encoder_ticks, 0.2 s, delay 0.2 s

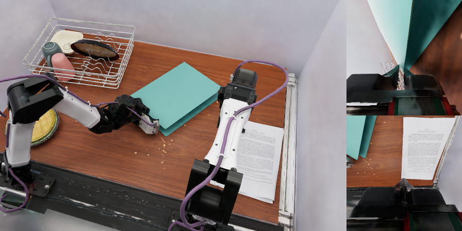R joints -5 76 71 -63 -2 -4, 265 -324 174, 36 0 -93, -1 -100 0, 0. L joints -45 116 52 32 -23 77, 404 31 35, 81 -29 -50, -47 17 -86, 12. Camera -241 -282 945, 56 15 -82, 26 -97 0
1996,2918,2861,1326,2028,2003,0,1531,3373,2642,2414,1791,2922,12

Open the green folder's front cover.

1996,2918,2861,1326,2028,2003,0,1529,3378,2637,2413,1791,2930,0
